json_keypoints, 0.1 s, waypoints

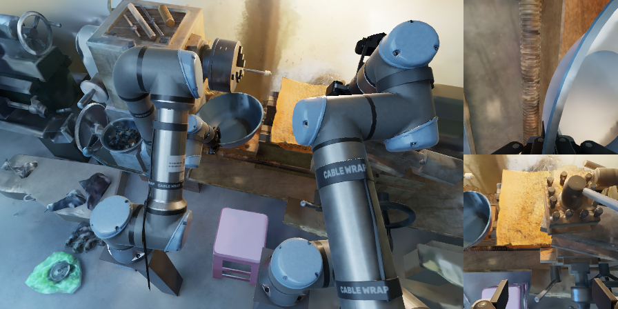R 370 -313 420, 47 -1 -88, 0 -100 2, 87. L 544 105 -127, 41 -22 -89, 91 3 41, 4. Camera -215 -136 960, 55 13 -83, 24 -97 0
{"right": {"points": [313.1, -311.2, 526.1, 369.6, -259.2, 419.4, 369.9, -366.7, 421.3]}, "left": {"points": [495.7, 132.1, -20.7, 555.5, 105.7, -122.1, 533.2, 104.9, -132.1]}}

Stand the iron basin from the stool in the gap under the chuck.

{"right": {"points": [313.1, -311.2, 526.1, 369.6, -259.2, 419.4, 369.9, -366.8, 421.4]}, "left": {"points": [534.2, 114.6, -27.2, 592.4, 99.6, -131.6, 573.7, 98.4, -139.8]}}
